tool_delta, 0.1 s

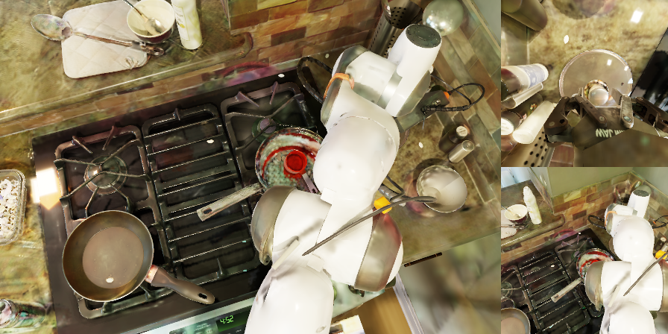R 338 1006 526, 0 100 0, -85 0 -53, 69. Camera 1041, 0 93 36, 100 0 0

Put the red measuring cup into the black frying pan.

R501502486500500499501
